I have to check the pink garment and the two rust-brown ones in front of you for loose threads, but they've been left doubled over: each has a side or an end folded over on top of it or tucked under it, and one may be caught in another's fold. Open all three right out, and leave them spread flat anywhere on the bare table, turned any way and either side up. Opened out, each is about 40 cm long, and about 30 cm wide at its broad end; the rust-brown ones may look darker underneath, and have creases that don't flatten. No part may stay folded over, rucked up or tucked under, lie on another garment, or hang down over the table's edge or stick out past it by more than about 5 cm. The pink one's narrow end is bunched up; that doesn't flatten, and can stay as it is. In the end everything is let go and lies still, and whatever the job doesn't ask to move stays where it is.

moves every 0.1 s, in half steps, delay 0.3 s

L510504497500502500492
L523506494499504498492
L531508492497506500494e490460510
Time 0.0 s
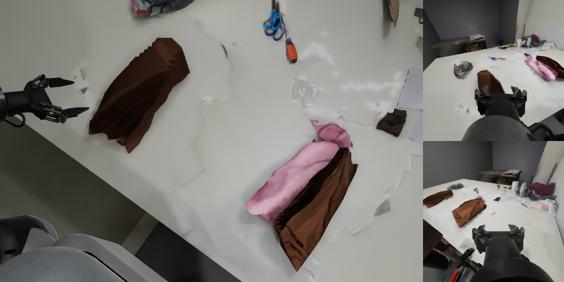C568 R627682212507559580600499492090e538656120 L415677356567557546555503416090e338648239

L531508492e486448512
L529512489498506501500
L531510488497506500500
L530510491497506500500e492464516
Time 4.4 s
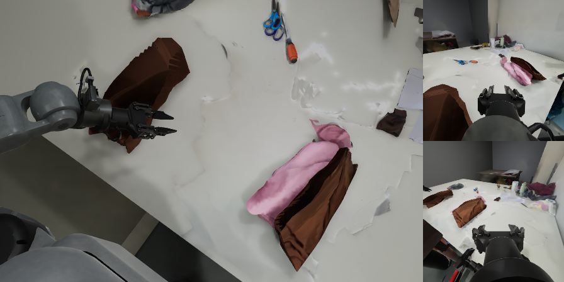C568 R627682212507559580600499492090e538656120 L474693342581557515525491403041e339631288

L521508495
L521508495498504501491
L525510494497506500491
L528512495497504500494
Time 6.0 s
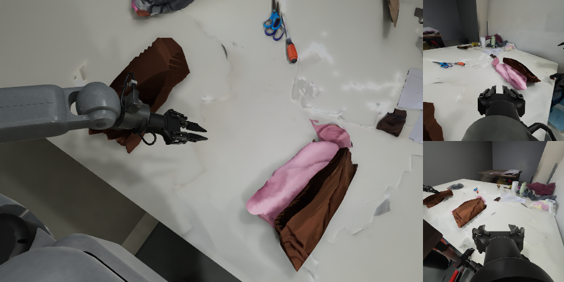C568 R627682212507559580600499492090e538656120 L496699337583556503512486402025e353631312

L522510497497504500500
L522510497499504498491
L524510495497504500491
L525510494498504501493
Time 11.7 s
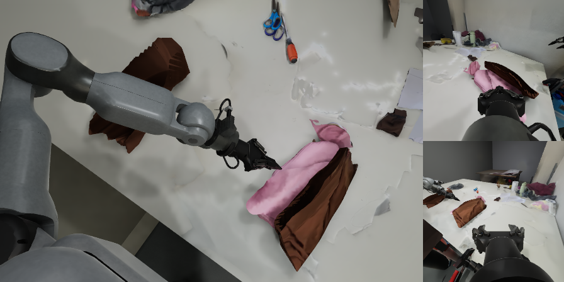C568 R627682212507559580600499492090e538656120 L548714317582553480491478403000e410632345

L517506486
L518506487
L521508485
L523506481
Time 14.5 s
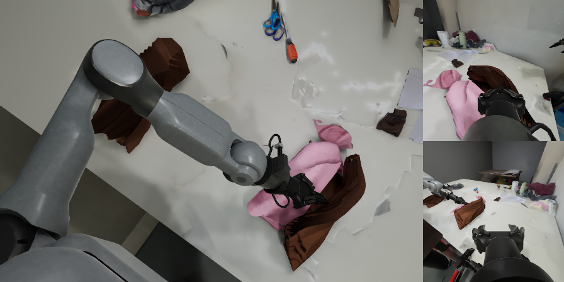C568 R627682212507559580600499492090e538656120 L579715293583552480490478403000e447632342

L514512478500506500500
L506514484
L507514483498504501500
L511516477497506500500
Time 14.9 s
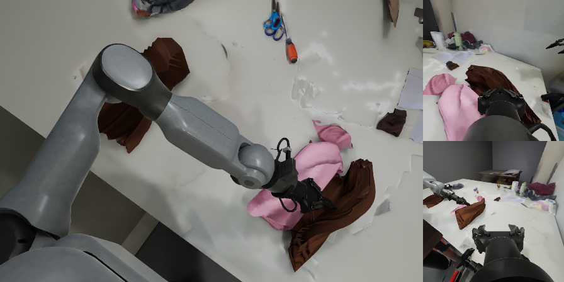C568 R627682212507559580600499492090e538656120 L583714289583550477486478403000e451633340

L513516474499506498500
L513516474500506500500
L513516474498506501500
L506514481
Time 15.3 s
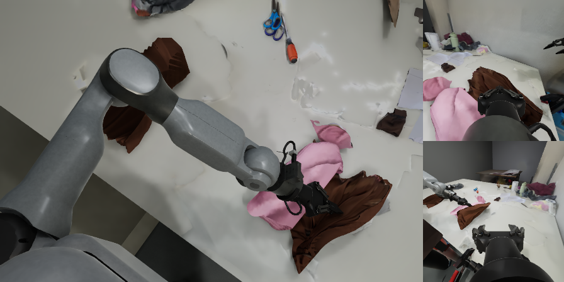C568 R627682212507559580600499492090e538656120 L587715287584548474483478404000e454635339

L506516481500504500500
L511520477500506500500
L511522475497506500500
L513520476
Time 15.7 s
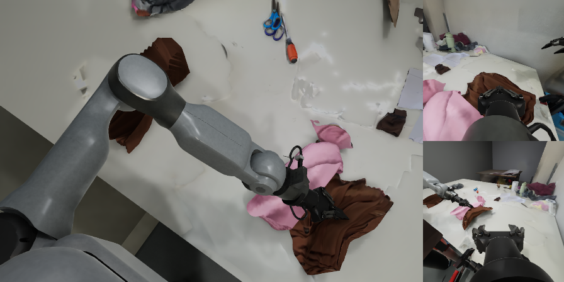C568 R627682212507559580600499492090e538656120 L590715283584547472480478404000e458637337

L511520475500504500500
L504516482
L504518485498504501500
L509522481499506498500
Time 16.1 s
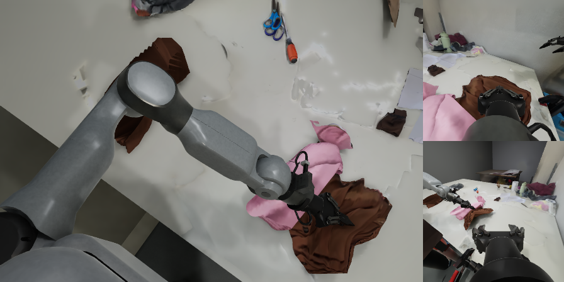C568 R627682212507559580600499492090e538656120 L594717279584545469477478405000e461639335

L512524479
L512524479500504500500
L512522479
L508516487500502500500
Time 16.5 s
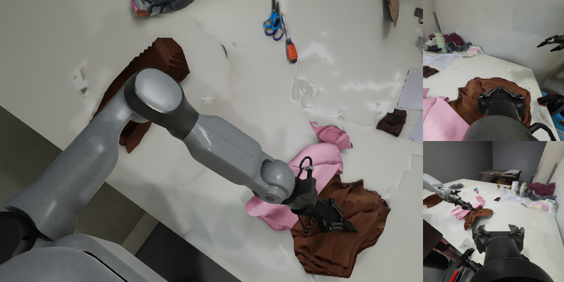C568 R627682212507559580600499492090e538656120 L596719275583544466474477406000e464642333

L508514487499504498500
L513514484498504497500
L515516480498504497500
L514514478499506498500
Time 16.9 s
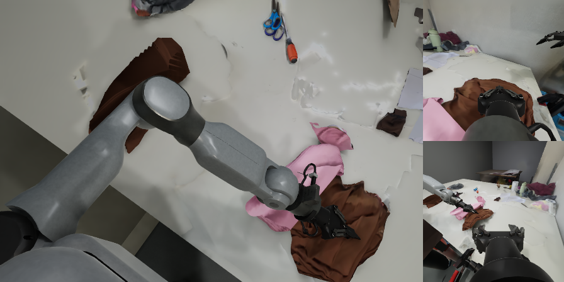C568 R627682212507559580600499492090e538656120 L598723271583543464471477407000e468645330

L504492488497502500500
L493470497494498499500
L471446511493496500500
L455434522494496502500
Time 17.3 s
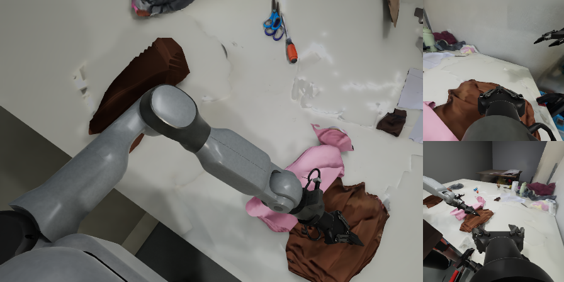C568 R627682212507559580600499492090e538656120 L601725267582541461468476408000e470647329

L458452517494494502514
L467476506491494501512
L470492499490494503510
L474492509490492503500
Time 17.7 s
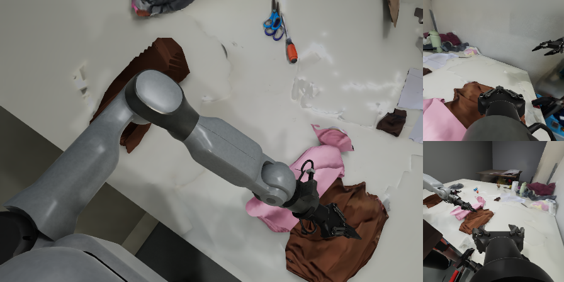C568 R627682212507559580600499492090e538656120 L596715272584540463472473408001e463642333

L473490507491494501500
L473490507491494501500
L479492505491494501500
L478492503491494501512e486486508
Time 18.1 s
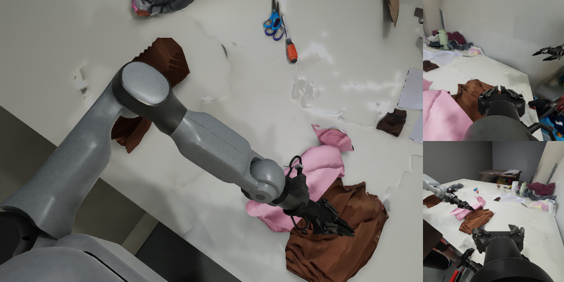C568 R627682212507559580600499492090e538656120 L590713274585539465478466409011e457641337

L475494506491494501512e484482509
L471498511494496502509
L471498511492494503500
L473496510492494503500
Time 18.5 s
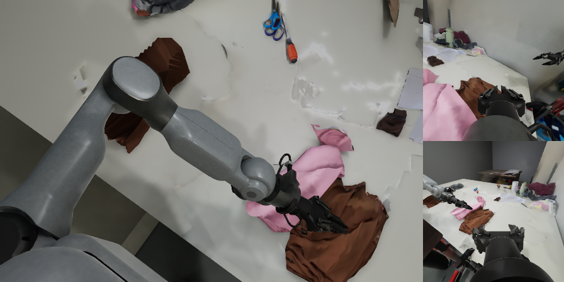C568 R627682212507559580600499492090e538656120 L586711276586538467483460410018e452641339

L473496507492494503500
L473494510491492501500e481484508
L482494503493496500500e493478505
L480498502497498502512
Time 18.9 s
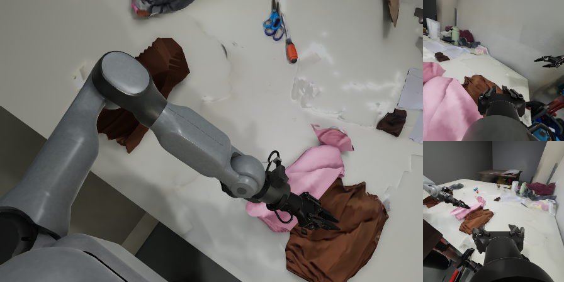C568 R627682212507559580600499492090e538656120 L580711279587538469488456411023e447639341

L477498509494494502512
L471496511491494501509
L470498509492494503500
L471498508492494503500e482484506
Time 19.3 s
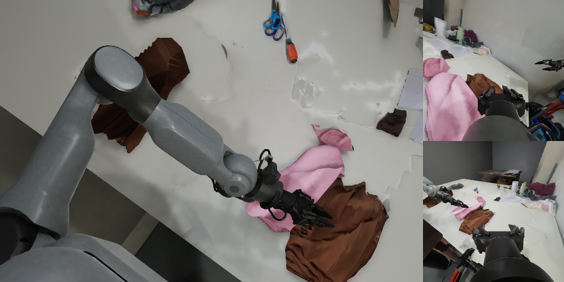C568 R627682212507559580600499492090e538656120 L576710281588537471492452413030e444636342

L473496507491494501500e483480504
L473496510492494503500
L481500504494496502500
L481498504494496502512
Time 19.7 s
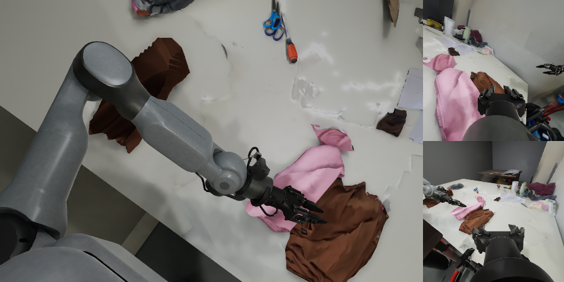C568 R627682212507559580600499492090e538656120 L571709284589537474497447416035e439635343

L475498506492494503512
L471496508492494503509e478486503
L473496507491494501500e480484502
L473496510493494500500
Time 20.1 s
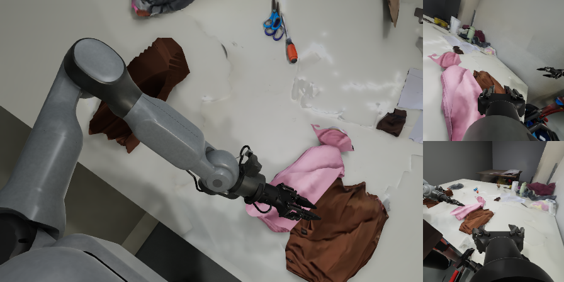C568 R627682212507559580600499492090e538656120 L567709287590537476502443418042e435634344

L471498511492494503500
L473496510492494503500
L482496503494496502500
L481498504494496502512
